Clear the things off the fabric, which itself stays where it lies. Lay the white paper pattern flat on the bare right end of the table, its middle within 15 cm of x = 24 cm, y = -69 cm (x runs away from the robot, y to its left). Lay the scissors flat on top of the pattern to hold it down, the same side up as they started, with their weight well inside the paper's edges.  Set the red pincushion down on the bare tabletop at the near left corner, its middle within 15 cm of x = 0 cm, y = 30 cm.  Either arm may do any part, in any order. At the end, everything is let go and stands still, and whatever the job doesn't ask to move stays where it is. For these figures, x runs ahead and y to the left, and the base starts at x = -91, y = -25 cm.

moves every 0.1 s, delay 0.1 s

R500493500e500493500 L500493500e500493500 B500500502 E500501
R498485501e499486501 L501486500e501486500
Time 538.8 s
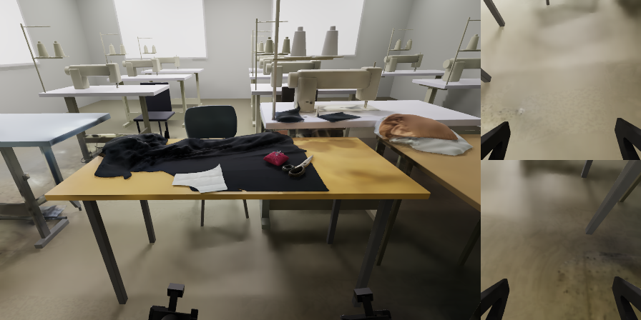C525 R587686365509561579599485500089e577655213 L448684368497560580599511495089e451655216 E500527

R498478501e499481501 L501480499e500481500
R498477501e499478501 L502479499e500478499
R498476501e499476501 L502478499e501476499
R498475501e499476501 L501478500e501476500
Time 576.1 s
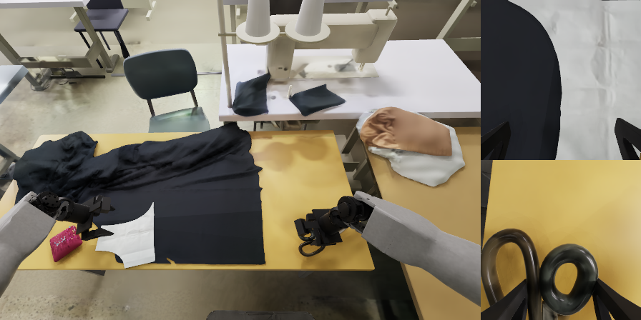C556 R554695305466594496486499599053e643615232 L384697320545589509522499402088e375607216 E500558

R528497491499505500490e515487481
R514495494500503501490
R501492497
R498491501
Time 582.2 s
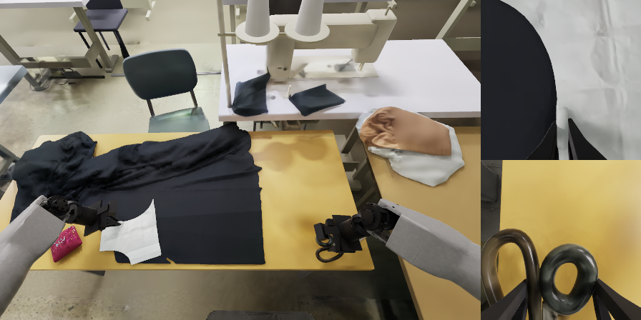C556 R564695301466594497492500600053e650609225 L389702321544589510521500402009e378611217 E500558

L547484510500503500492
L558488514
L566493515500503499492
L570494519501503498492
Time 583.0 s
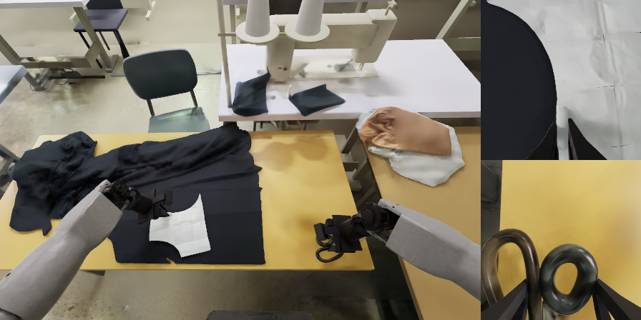C556 R564695301466594497492500600053e650609225 L433700329545589505514498401009e389621224 E500558

L568492522501502499492
L568492522501503499492
L568492522502503499492
L567492522502502499492
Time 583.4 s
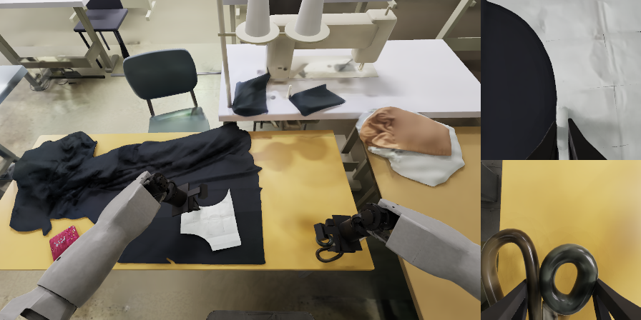C556 R564695301466594497492500600053e650609225 L464700335545589503509499400009e403629234 E500558

L568493522501502499492
L568494521501502499492
L567493522501502499492
L567493522501502499492
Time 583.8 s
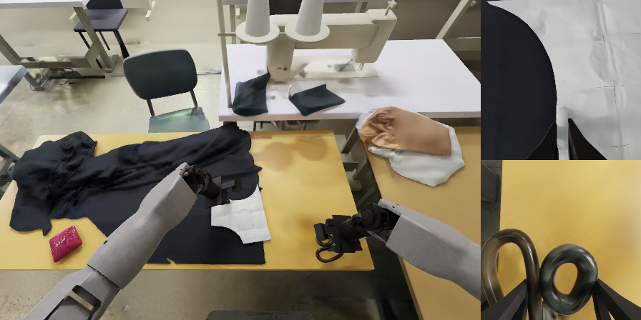C556 R564695301466594497492500600053e650609225 L491700341545589502506499400009e418634244 E500558

L567493522501502499492
L568493521501502499492
L568493521501502499492
L568494522501502499492
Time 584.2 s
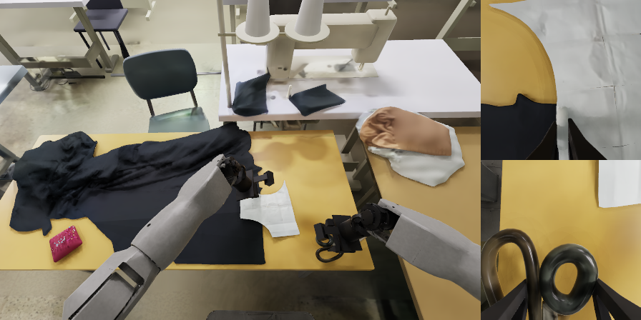C556 R564695301466594497492500600053e650609224 L513700346545589500503498400009e433637254 E500558

L561498520501502499492
L555502518
L541507514501501499492
L531510510
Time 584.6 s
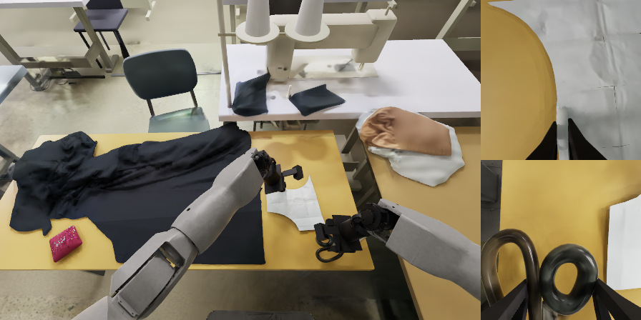C556 R564695301466594497492500600053e650609224 L537702351546589499500499400009e452636263 E500558

L518508507500501500492
L510504506
L504500506
L499499504
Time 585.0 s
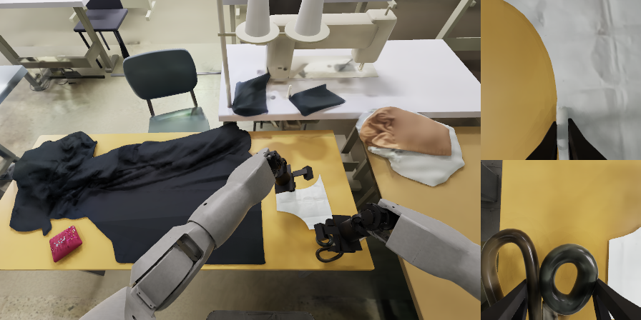C556 R564695301466594497492500600053e650609224 L544705353546589498498498400009e460634266 E500558

L498499503
L497499503
L497499502
L497499502
L498499502
L499499502
L499499501
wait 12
L499499500500500500530
L500499500500500500530
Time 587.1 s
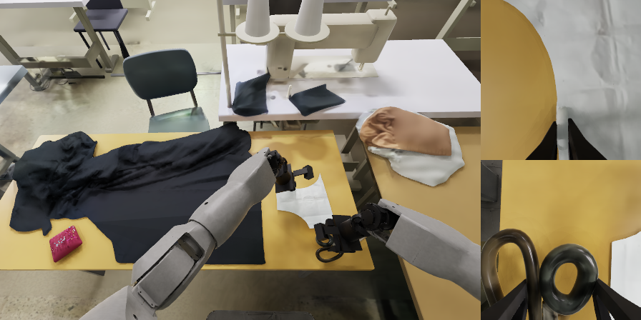C556 R564695301466594497492500600053e650609224 L545705354546589499499499400014e461634266 E500558

L500499500500500500524
L500499499500500500505
hold
hold
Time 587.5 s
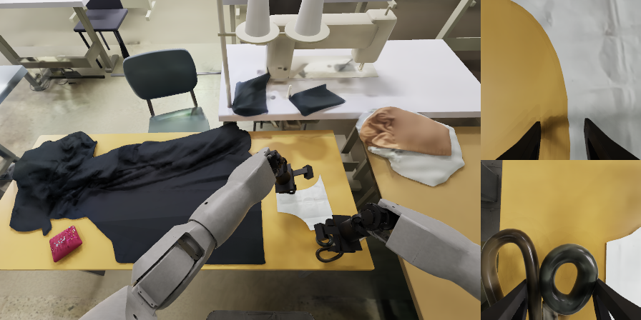C556 R564695301466594497492500600053e650609224 L545705354546589499499499400037e460634266 E500558

hold
L500492500
L500486500
R498499504500498500490 L499471500
R496499508500496500490 L500459500
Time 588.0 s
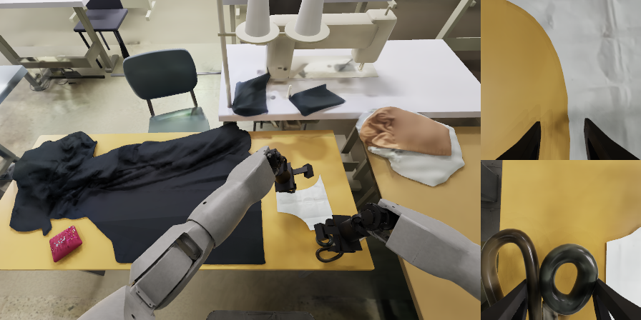C556 R564695301466594497491500600053e649610226 L544701354546589498499499400037e457634266 E500558

R491499519500490500490 L484451495501495498500
R487497530501486500490 L468448491501490496500
R480495541502482501490 L447462484501485493500
R483493534502487501490 L458493483499490496500
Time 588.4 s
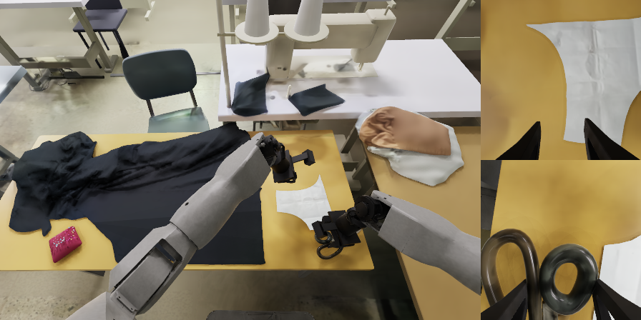C556 R564697306469594489476503597053e646612232 L538680354549587506507502400037e448635262 E500558

R482494539502485501490 L454503475499488496500e469514453
R479498540501480501490 L448493471500485493500
R480500549501478500490 L439483467501481490500e467515425
R477500547502482501490 L423485468502478491500e467512417
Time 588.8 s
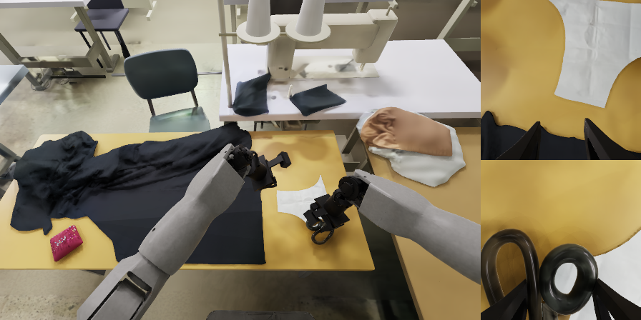C556 R559699321473594480449504586053e635616247 L519676347555582515525501403037e435640245 E500558

R476499540502484501490 L416486465503475490500e471510408
R486507523502491500490 L416485461504475490500e477507404
R493514510501497500490 L415483460504474489500e483504402
R496512501 L419484463504476491500e488501409
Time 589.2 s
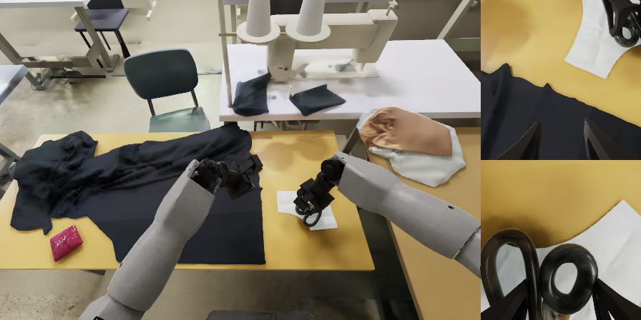C556 R552701332474594479437500578053e626618258 L503674342557578527542501409037e429643229 E500558

R500511500 L423485465504477492500e493499415
R501508501 L438488469503482494500e497498430
R499505501 L453492474502486495500e500497445
R499503501 L473496481501492497500e502498465
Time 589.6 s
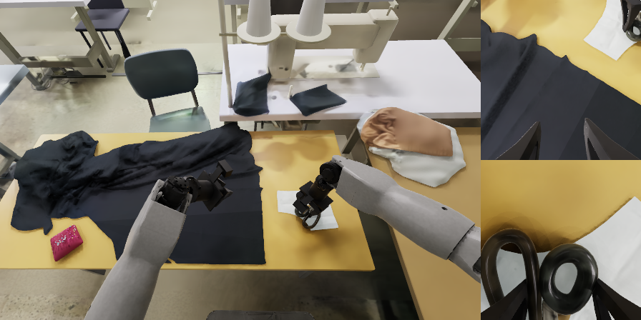C556 R553705331475594478437502577053e624619258 L483670336555573541559501419037e427644211 E500558

R498502500 L496500488
R497501500 L508500496
R497501500 L505496501
R497501500 L503496501
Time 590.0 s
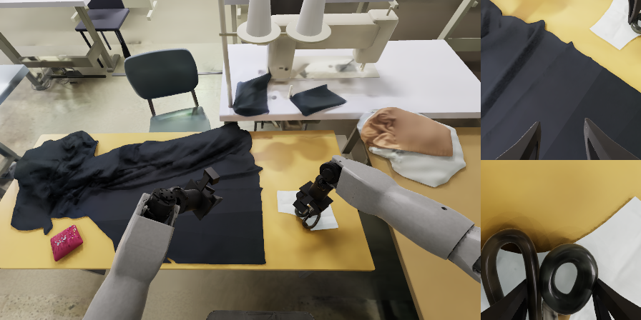C556 R553705331475594477437502577053e624619258 L478670332554572544563499423037e427643202 E500558

R497501500 L503497501
R498501500 L502497501
R498500500 L502497501
L501497501
L501498500
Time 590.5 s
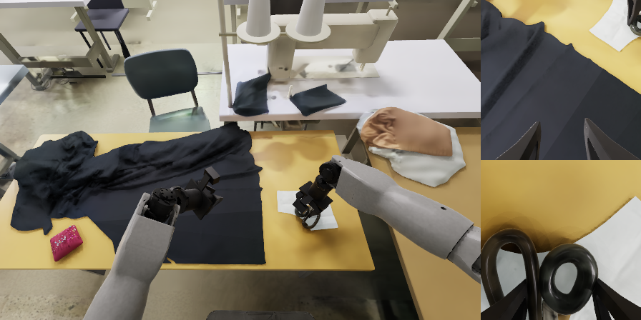C556 R553705331475594477437502577053e624619258 L478670332554572544563500422037e427643202 E500558

hold
hold
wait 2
R499499501500500500516
R500499501500500500516
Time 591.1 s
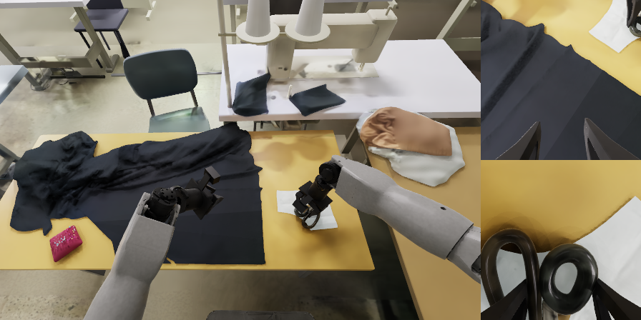C556 R552705331475594477437502577053e624619258 L478670332554571544563500422037e427643202 E500558

R500499501500500500515
R503500497
R503500498
R503499498
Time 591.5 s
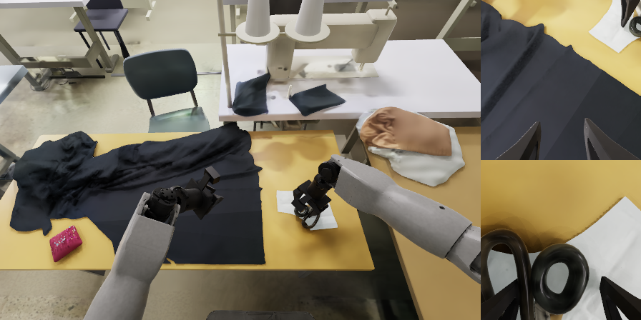C556 R551705333473594479437500578067e623620259 L478670332554571544563500422037e427643202 E500558

R502499498
R502499498
hold
R501494500
R500489500
R500476500
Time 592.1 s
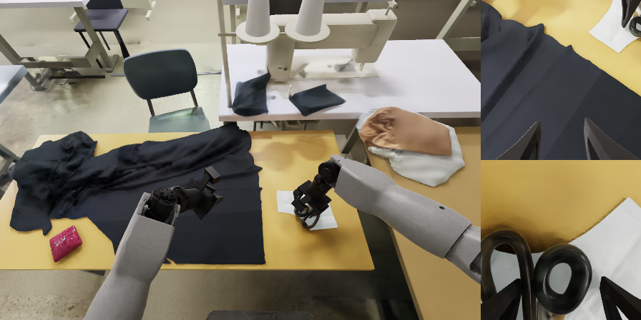C556 R551704332475594477436501577067e624619259 L478670332554571544563500422037e427643202 E500558

R499463502
R501455500
R503451500
R503459493
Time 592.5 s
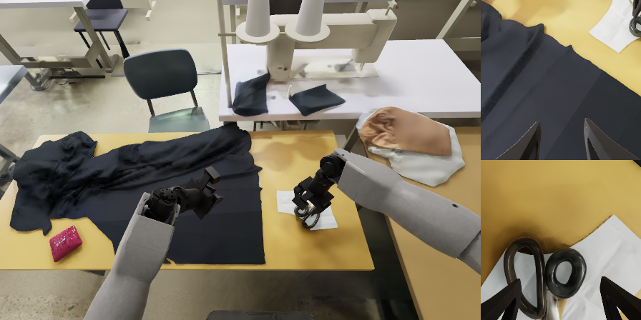C556 R550692330475594477436502577067e628617258 L478670332554571544563500422037e427643202 E500558

R502469489
R501480491
R501486494
R500492498
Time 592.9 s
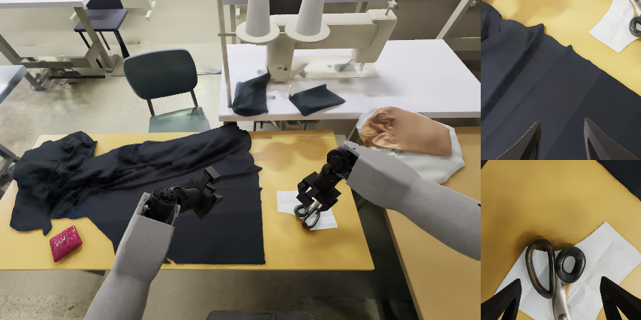C556 R551681327475594478436500577067e633613257 L478670332554571544563500422037e427643202 E500558

R501496500
R501497501
R500497501
R500497501
R500498500
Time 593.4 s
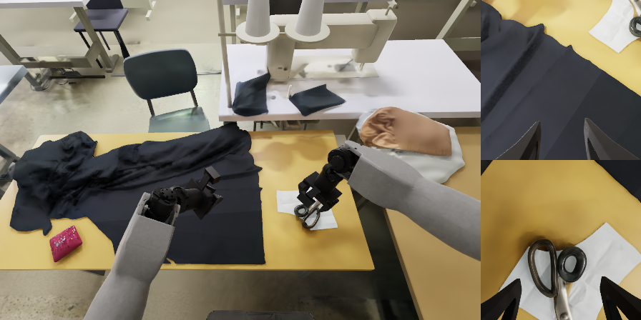C556 R551680327475594478436500577067e634612256 L478670332554571544563500422037e427643202 E500558

hold
hold
hold
hold
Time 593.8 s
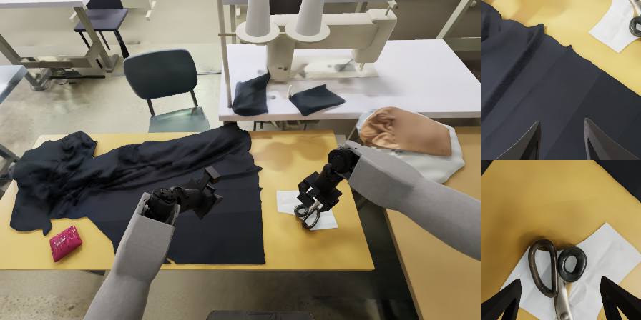C556 R551680326475594478436500577067e634612256 L478670332554571544563500422037e427643202 E500558

hold
hold
hold
hold
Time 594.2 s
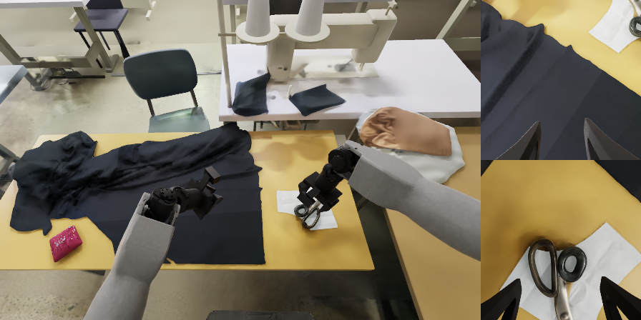C556 R551680326474594478436500577067e634612256 L478670332554571544563500422037e427643202 E500558

hold
hold
hold
hold
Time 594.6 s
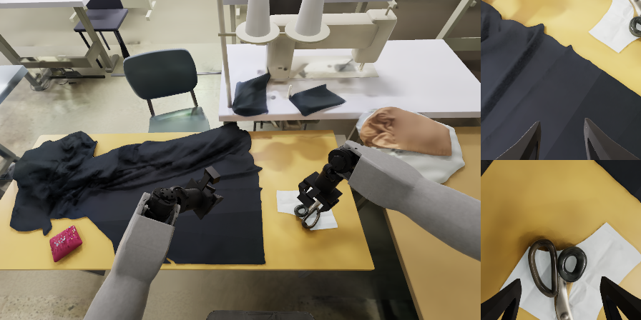C556 R551680326474594478436500577067e634612256 L478670332554571544563500422037e427643202 E500558

hold
hold
hold
hold
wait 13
done
